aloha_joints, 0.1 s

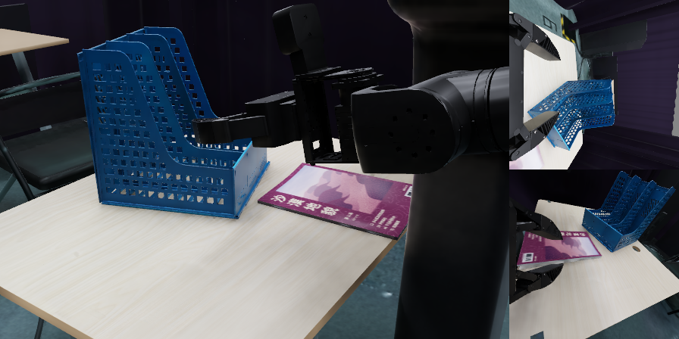R joints 64 -18 -29 -145 -72 54 9, 167 -195 102, 51 58 -63, -5 -71 -70, 50. L joints 71 9 7 -149 7 -3 -4, 264 227 215, 96 -15 -25, -16 -99 -1, 94. Camera -188 794 454, 52 -76 -39, -82 -57 0
[1.248, 0.158, 0.127, -2.593, 0.123, -0.047, -0.074, 1.00, 1.118, -0.307, -0.511, -2.527, -1.261, 0.941, 0.153, 0.53]

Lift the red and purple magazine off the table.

[1.248, 0.158, 0.127, -2.593, 0.123, -0.047, -0.074, 1.00, 1.148, -0.325, -0.496, -2.444, -1.276, 0.947, 0.237, 0.53]
